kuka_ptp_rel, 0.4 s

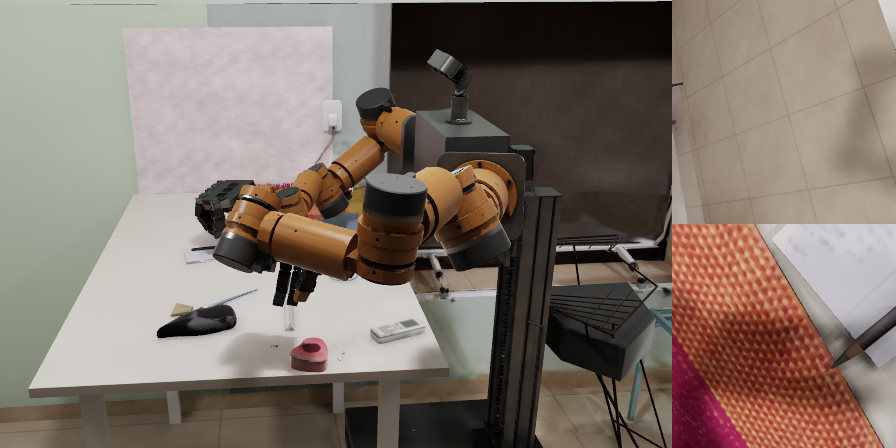R joints 158 -101 19 41 -17 -109 -92, 585 -272 51, -3 0 -100, -28 96 1, 31, tips -97 -79 144, -91 -106 144, -67 -124 145, -37 -90 42, -19 -109 35. L joints -152 -9 -38 89 -140 -77 -100, 385 426 163, -1 51 -86, 46 -76 -46, 76, tips -94 69 153, -121 147 152, -97 166 151, -37 91 43, -19 109 34. Camera 435 1773 820, -10 -93 -34, -99 11 0

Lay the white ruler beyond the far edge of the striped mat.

R: PTP_REL {A1 0.52, A2 2.87, A3 -4.22, A4 8.91, A5 -1.44, A6 6.31, A7 0.24}
R: GRIP(30.0)
L: PTP_REL {A1 -0.02, A2 0.01, A3 0.03, A4 0.05, A5 -0.02, A6 0.05, A7 0.02}
L: GRIP(75.0)
